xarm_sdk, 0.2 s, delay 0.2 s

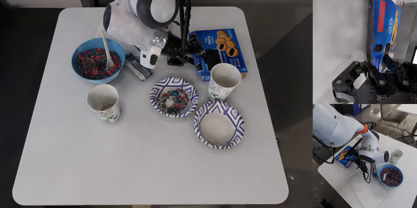R 592 -26 37, 3 81 -59, 2 59 81, 41. Camera 1069 -230 669, -45 5 -89, 12 99 0
arm.set_servo_cartesian([592.1, -25.9, 37.3, 126.0, -0.1, 178.1])
arm.set_gripper_position(394)

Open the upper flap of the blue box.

arm.set_servo_cartesian([591.8, -25.8, 34.5, 126.0, -0.2, 178.2])
arm.set_gripper_position(286)
